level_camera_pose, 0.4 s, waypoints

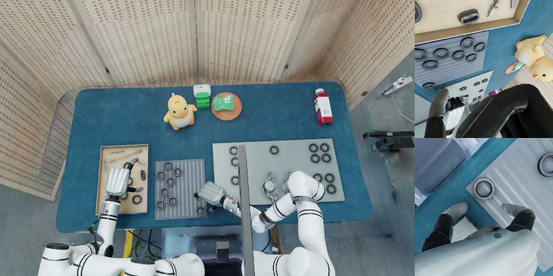R -6 1288 191, -14 97 -20, -78 1 63, 55, tips 24 92 124, 19 137 143, -2 80 88, -16 86 79, -35 85 78. L -280 1164 290, 60 68 43, -16 -42 89, 102, tips -9 63 143, -4 154 153, 10 74 84, 22 85 73, 39 88 65. Camera 1342, 0 93 36, 100 0 0
R498822298486597480422501563055t500500500i500500500m500500500r500500500l500500500 L430791323560568543484458589102t500500500i500500500m500500500r500500500l500500500

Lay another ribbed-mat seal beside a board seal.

R494827292485597479418500557060t500501499i500499500
